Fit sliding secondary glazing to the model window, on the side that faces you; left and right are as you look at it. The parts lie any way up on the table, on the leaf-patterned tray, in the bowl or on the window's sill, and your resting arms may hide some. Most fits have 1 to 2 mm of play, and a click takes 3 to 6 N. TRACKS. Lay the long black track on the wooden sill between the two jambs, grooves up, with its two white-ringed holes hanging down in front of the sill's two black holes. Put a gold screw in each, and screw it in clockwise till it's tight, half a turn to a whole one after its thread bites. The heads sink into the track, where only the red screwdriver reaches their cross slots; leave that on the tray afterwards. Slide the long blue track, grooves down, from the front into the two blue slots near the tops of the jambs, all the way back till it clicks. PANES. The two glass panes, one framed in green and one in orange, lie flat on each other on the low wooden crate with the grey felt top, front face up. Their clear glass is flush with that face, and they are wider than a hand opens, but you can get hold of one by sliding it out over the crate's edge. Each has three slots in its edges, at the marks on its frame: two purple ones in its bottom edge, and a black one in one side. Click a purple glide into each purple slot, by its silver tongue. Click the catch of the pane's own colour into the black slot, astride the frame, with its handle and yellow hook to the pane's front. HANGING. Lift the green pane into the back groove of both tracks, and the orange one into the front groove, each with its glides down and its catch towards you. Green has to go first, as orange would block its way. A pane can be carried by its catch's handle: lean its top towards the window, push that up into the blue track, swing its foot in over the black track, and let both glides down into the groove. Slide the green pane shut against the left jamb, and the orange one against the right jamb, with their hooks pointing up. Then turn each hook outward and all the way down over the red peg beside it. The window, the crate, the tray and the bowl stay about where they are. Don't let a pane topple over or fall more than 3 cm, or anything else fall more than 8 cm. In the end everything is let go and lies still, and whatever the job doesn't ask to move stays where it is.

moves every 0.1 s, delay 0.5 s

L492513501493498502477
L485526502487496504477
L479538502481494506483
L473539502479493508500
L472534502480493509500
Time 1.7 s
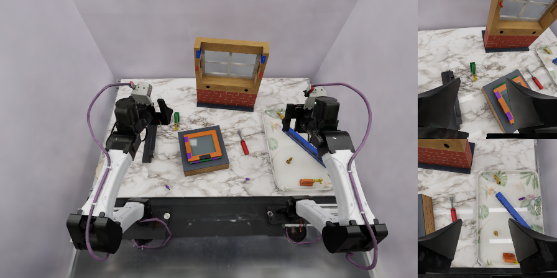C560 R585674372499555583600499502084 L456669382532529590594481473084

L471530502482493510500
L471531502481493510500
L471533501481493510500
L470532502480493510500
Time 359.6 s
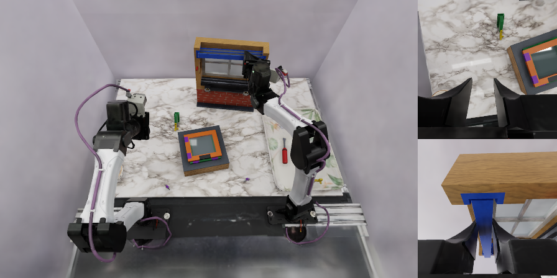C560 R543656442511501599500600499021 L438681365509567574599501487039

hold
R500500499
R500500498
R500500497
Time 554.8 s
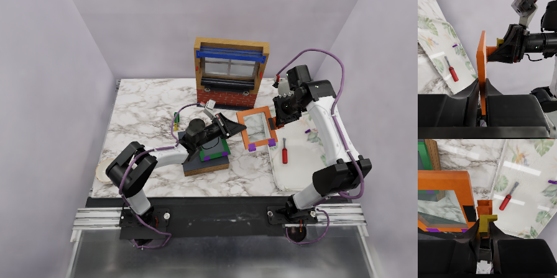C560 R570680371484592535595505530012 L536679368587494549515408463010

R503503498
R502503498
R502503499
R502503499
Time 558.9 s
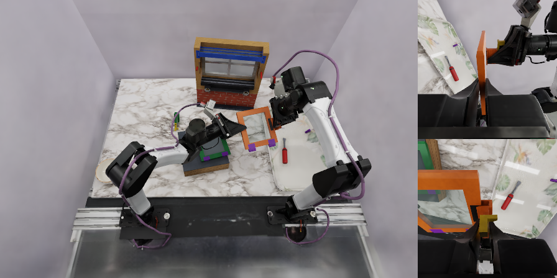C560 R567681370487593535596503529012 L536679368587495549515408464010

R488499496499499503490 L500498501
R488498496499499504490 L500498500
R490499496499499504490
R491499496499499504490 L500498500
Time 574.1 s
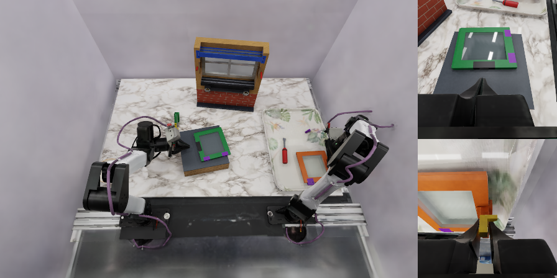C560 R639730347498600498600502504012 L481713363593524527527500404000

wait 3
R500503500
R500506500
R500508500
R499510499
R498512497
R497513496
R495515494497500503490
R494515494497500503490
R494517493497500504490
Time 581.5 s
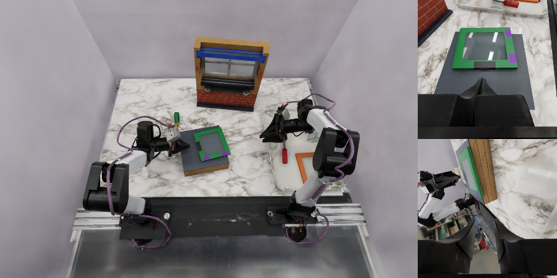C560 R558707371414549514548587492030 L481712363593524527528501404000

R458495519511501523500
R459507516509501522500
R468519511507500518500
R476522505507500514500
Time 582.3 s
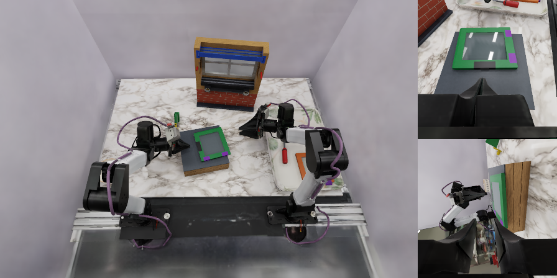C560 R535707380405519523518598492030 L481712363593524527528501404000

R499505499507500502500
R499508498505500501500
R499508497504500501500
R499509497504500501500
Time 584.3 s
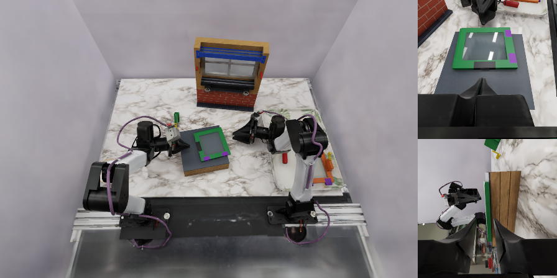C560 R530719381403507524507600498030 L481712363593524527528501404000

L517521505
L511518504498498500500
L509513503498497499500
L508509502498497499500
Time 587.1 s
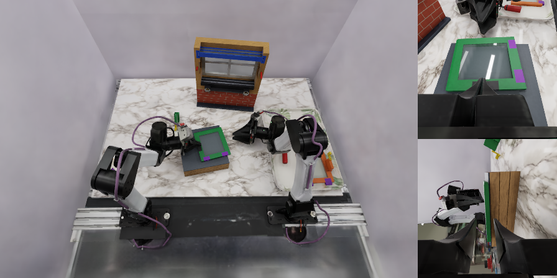C560 R530719381403508524508600499030 L493716367594522527527503404000

L481497493
L484498492502502499500
L487498490503503499500
L493493491505504498500
L497492492506505498500
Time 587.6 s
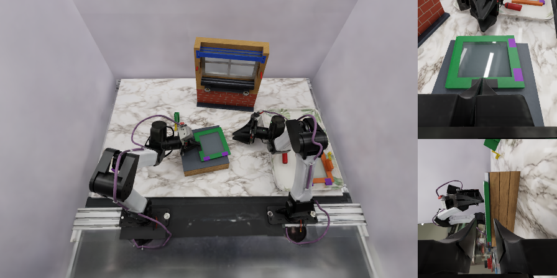C560 R530719381403508524508600499030 L491716367593525528528500404000

L498494493506505498500
L498497493506505498500
L498498493505505497500
L498498493505504497500
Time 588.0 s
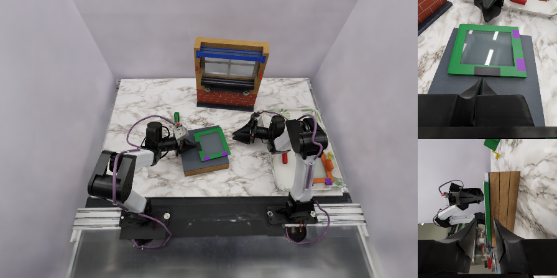C560 R530719381403508524508600499030 L486718367591527530532497405000

L498497494504504498500
L498497494503503498500
L498497494503503498500
L498497494503503498500
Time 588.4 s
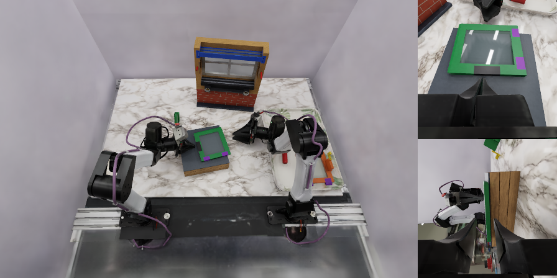C560 R530719381403508524508600499030 L486718366592527529531498405000

L499497495503503499500
L500497496502502499500
L500498497
L500498498
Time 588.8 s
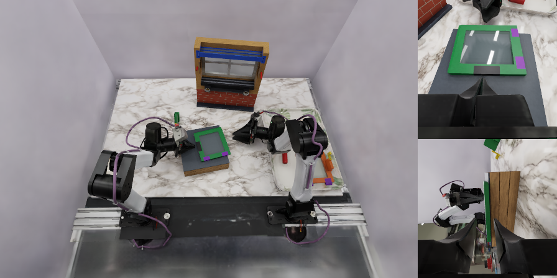C560 R530719381403508524508600499030 L486718366592526529530499405000

L500498499
L500498500
L500498500
L500498501
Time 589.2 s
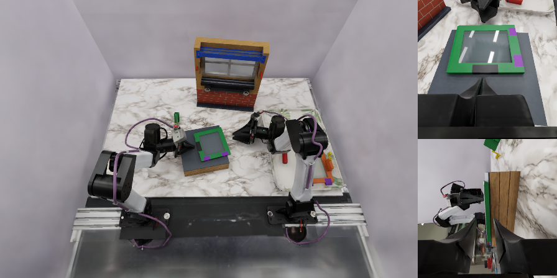C560 R530719381403508524508600499030 L486718365593524528528501404000

L500498501
L500498501
L500498501
L500498502
L501498502
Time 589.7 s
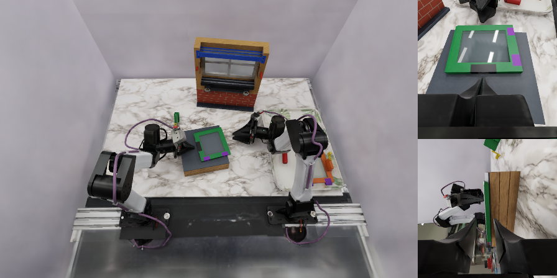C560 R530719381403508524508600499030 L486718364593524527528501404000

L501498502
L500498502
L500498502
L500498502
L501498502
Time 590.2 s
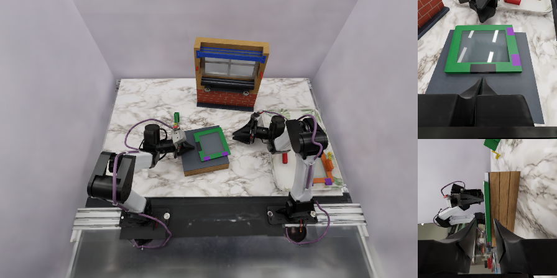C560 R530719381403508524508600499030 L486718364593524527528500404000

L500498502
L500498502
L500498502
L500498502
L500498502
L500498502
L505498502
L509498503501501500500
L512498504
L514498506
L510501505
L509503505
L508505505
L509505505
L510504505
L511504506
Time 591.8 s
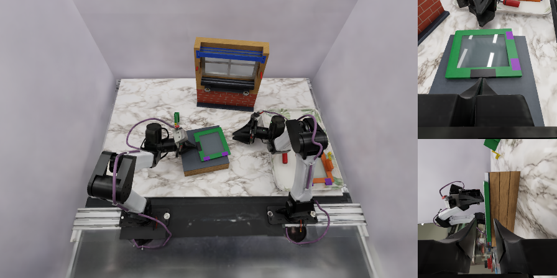C560 R530719381403508524508600499030 L488716365594523526526503404000

L510504505
L507505505
L504505504
L503505503
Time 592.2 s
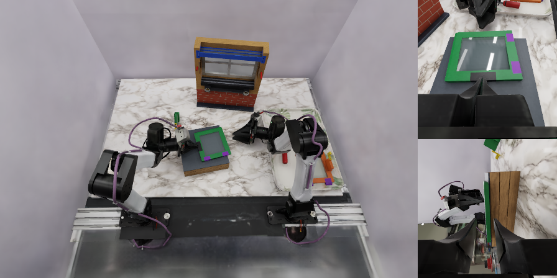C560 R530719381403508524508600499030 L490716365594523526527503404000

L503505503
L503504503
L503504502
L502502501
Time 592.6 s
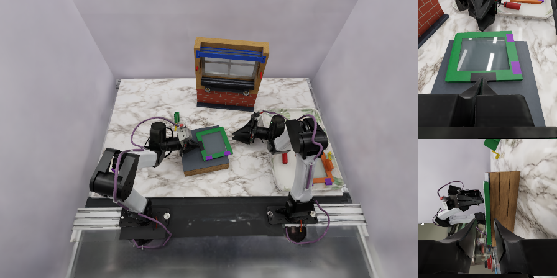C560 R530719381403508524508600499030 L492716366594523526527503404000

hold
hold
hold
hold
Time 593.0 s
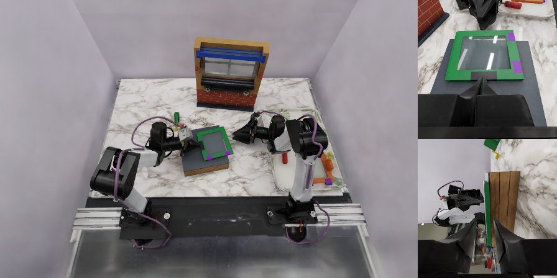C560 R530719381403508524508600499030 L492717367593524527527502404000

R485503503 L490493497
R474504505500500501500 L482487496
R472505507 L481485494
R479506509 L481479493
R491509512 L486479490
R496510511499503500500 L488481489499503500500
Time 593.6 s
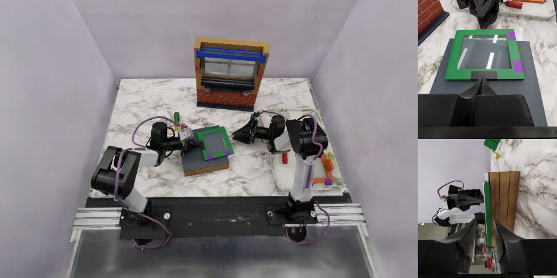C560 R530719381403508524508600498030 L492717367593524527528501404000

R497509511 L490483489
R496509509 L491486490
R496510508 L492490490499503500500
R496509507 L492491491
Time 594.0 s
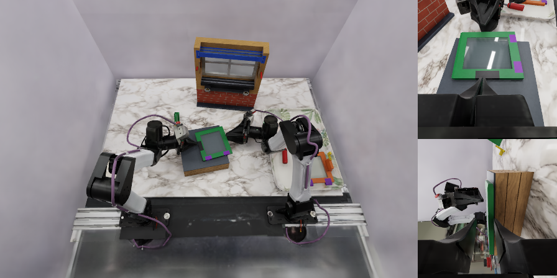C560 R522718380402507521507600500030 L488713367593524529530502405000

R496509507 L493491491
R496509506 L493489491
R496510506 L494488492
R497510506 L495490493
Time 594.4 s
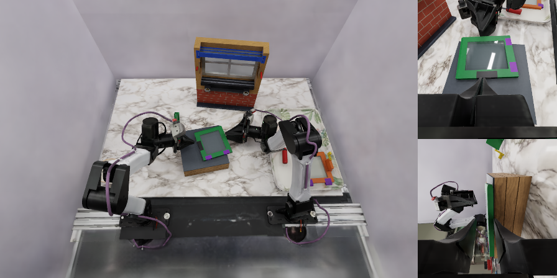C560 R521718381403507523507600500030 L486708366593524529530501405000

R497510506 L496493493
R498509505 L497496493
R498509505 L497497494
R499509504 L497496494
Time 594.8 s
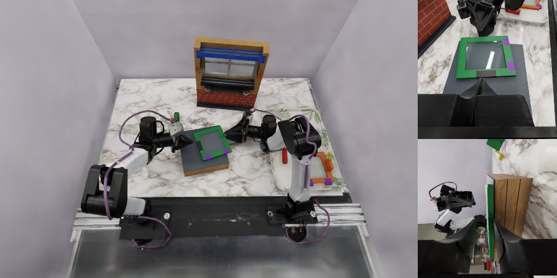C560 R521718382403507523507600500030 L484706366593525529530500404000

R500506503 L497496494
R500502502 L497496495
L499498496
L500500497
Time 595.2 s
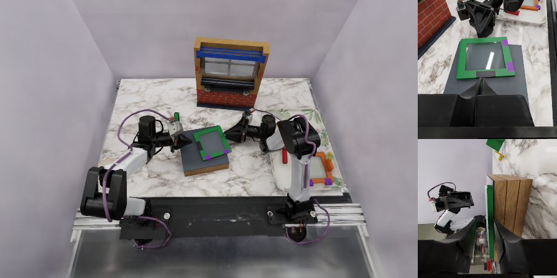C560 R520719382403507523507600500030 L484705365593525528529500404000

hold
hold
hold
R500500499500500500470
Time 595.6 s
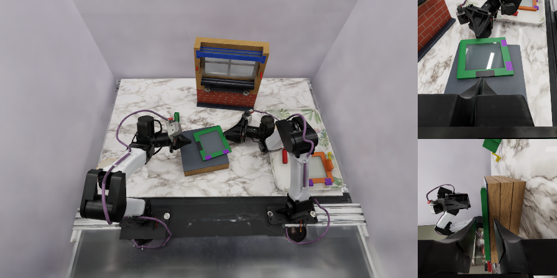C560 R520721383403507524507600498030 L483704364593524528528501404000

R500500499500500500470
R500500499500500500481
R500500499500500500491
R500500500500500500491
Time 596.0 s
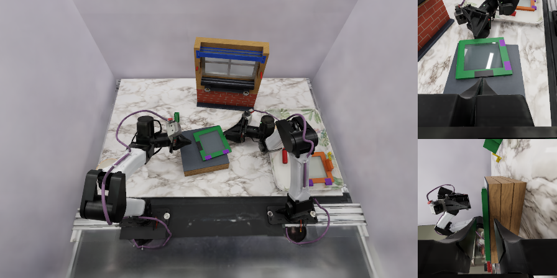C560 R520720383403507524507600499030 L483704364593524527527501404000

R500500499500500500491
hold
hold
hold
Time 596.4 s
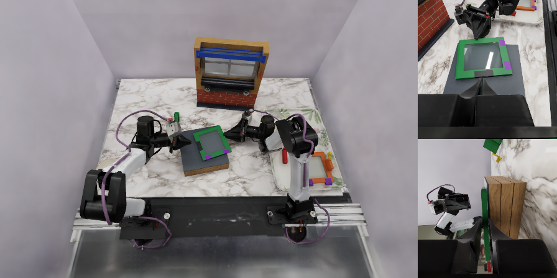C560 R520720383403507524507600499010 L483704364593524527527501404000

hold
R500491499 L488502498496493501540
R500482499 L477503495492485503540
R501474499 L467506492488479504540
R502466499 L462511489484476504522
R505454500 L462517489480475504518
R509449500 L462522488478475504509
R509460499 L473522489481481503500
R511460499 L473522488481481502500
R514459500 L472522488481480502500
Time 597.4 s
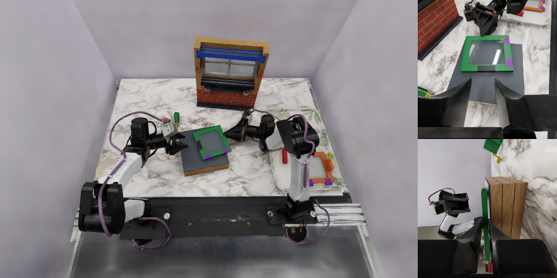C560 R520719384403508524507600498010 L477701363589525537538502408046

R513464501 L475519490483483502500
R513454501 L473517489484481502500
R513449501 L471518488483480502500
R511458499 L475515490485483502500
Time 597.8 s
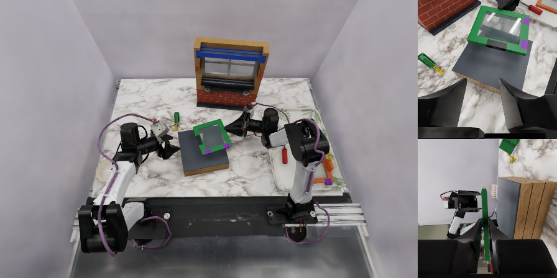C560 R520706383403507525507600500010 L467702361579532552557493418059

R509468498 L471515490485481502500
R506481497 L469514489484480502500
R504490496 L463512489483476503500
R504490497 L461508489483475503500
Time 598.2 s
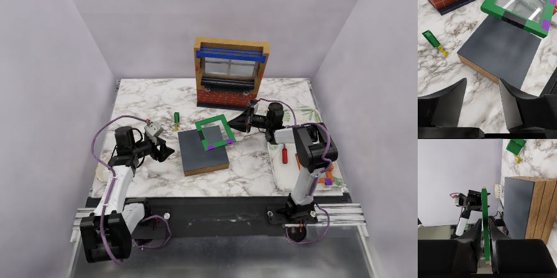C560 R523698384404508526507600498010 L460704359569540560569486429059

R503488498 L461506489484475504500
R504488498 L460506489484474504500
R503488498 L460507488483474504500
R503488499 L460507487483474504500
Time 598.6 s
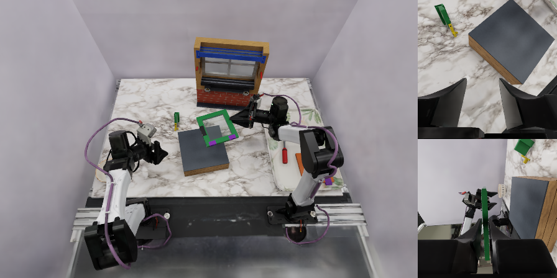C560 R525691385404507525507600498010 L451707356557549566581480445059

R501491499 L459506488484474504500
R500496499 L458507487484473503500
L458508487483473503500
R500503500 L458507487484473503500
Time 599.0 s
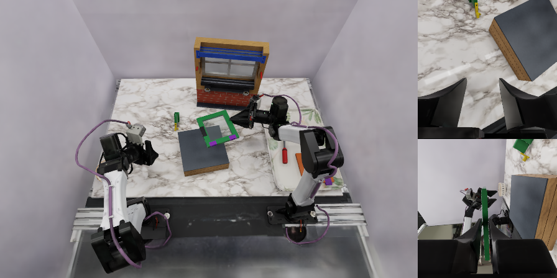C560 R525691385403508524507600496010 L440709353538560570592478469059

R500503501 L459506487484474504500
R500503501 L458505486484474504500
R500503501 L458504486484473505500
R500503500 L457504486485473505500
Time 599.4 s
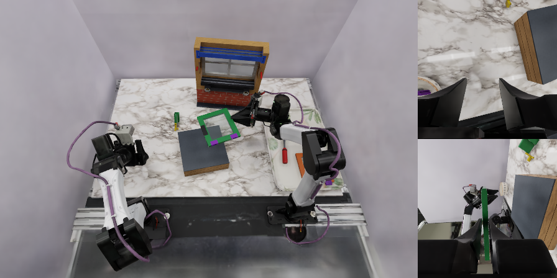C560 R526688384403507523507600499010 L428710350519570569598479495059

R500502501 L460504487486474505500
R500502500 L463504487487476504500
R500502500 L468503489489479504500
R500502501 L477501492492485503500
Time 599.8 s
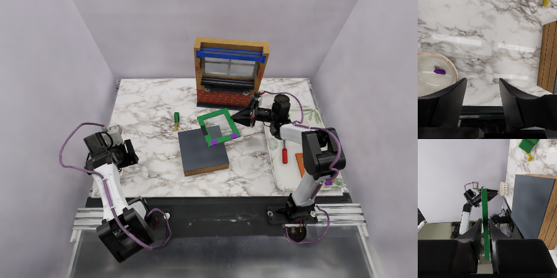C560 R526688384403507523507600499010 L417712347501580561596483521059

R500502500 L481500493493487503500
R500502500 L483500494494489503500
R500502500 L483500495494489502500
R500502500 L483500495494489502500
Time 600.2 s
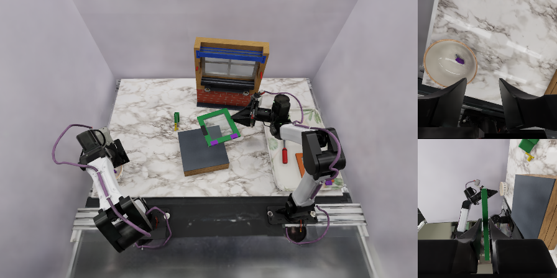C560 R526688384403507523507600499010 L407713344486586549590490543059

R500502500 L484500495494490502500
R500502500 L484499495494490502500
R500502500 L484500495495490502500
R500502500 L487499495496492502500
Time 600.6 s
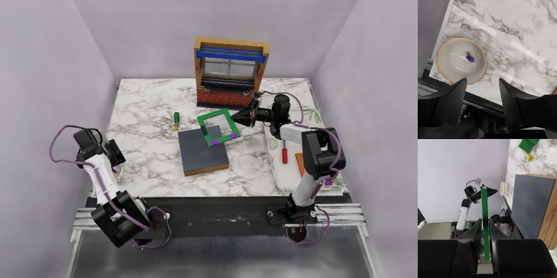C560 R526688384403507523507600499010 L403713342480588543585494552059

R500502500 L490499496497494502500
R500502500 L493499498497495502500
L494499498497496501500
L494499499498496501500
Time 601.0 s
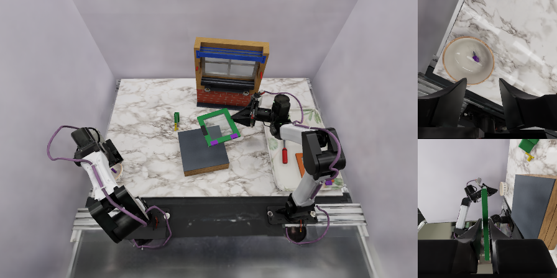C560 R526688384403507523507600499010 L399714341477590538582497558059

L495498499498497501500
L495499499498497501500
L497499499
hold
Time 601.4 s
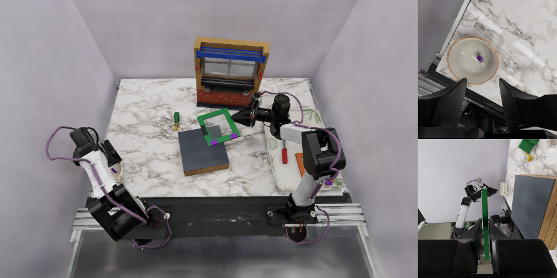C560 R526688384403507524507600499010 L398714341475590536580498561059

hold
hold
hold
hold
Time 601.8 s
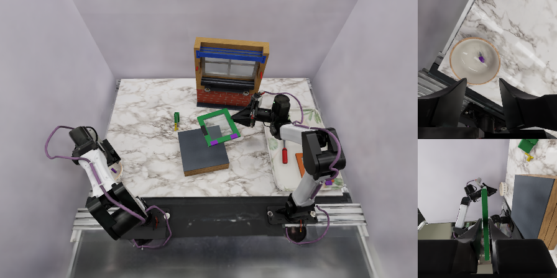C560 R526688384403507524507600499010 L397714341473590534578500562059

R504497507504506496492 L500508502496498498463
R508493513509511493492 L500515503492495496463
R513489517513515489492 L499522503488492495474
R517482518518517486492 L499525502486491494500
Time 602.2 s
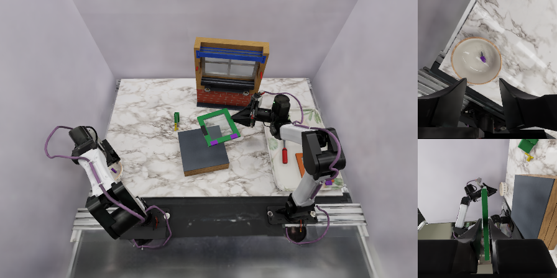C560 R526688384403507524507600499010 L397714340473591532577500563059

R521478517520517484492 L499523500486490495500
R522479516520516482492 L498522500486489495500
R524481515518515480492 L499514499491492497500
R526483513517515479492 L501508498494495499500
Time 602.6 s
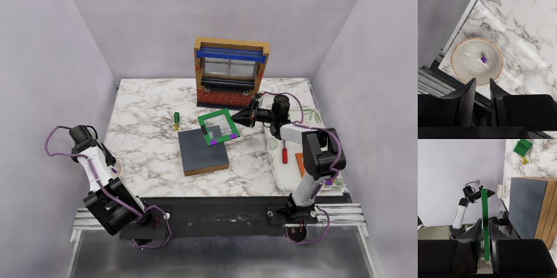C560 R526690386405510528511599500010 L396716341474593527575501566024

R528483509517514477492 L502501497498497500500
R530484506516513476492 L502499497
R532484502516511475492 L502499498
R534484500515510474492 L502499498
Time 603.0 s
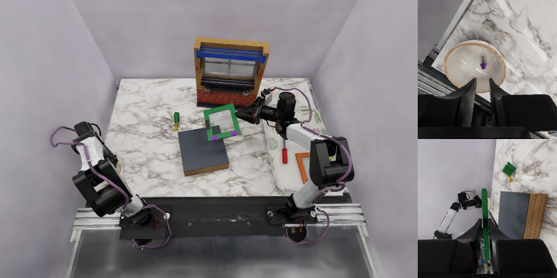C560 R532688390412519545526596511010 L395724342479597512569506572023

R535485496514509473492 L502499498
R536485494513508473492 L502499498
R537484490512507472492 L501499499
R538484488511506472492
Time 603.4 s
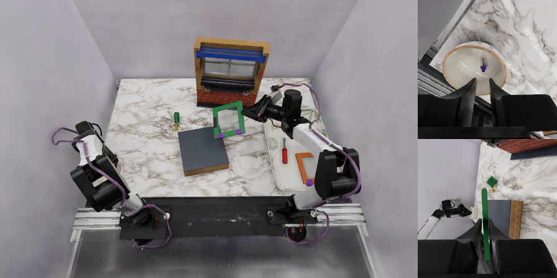C560 R539687391424530558548586517010 L395725342479597508567508574023

R539484484509505471492
R540485482508504471492
R541485478507503470492
R541486476506502470492
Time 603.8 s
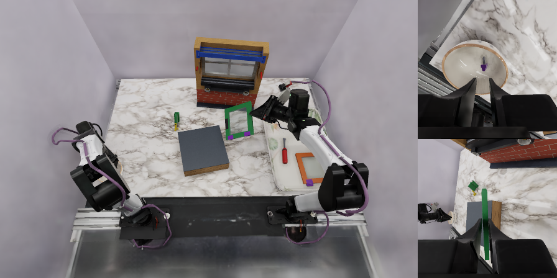C560 R549687389439542567569570519010 L395725341479598507567508574023

R539486474505501471492
R536486476504500474492
R531486479503500477492
R526487483503499481492
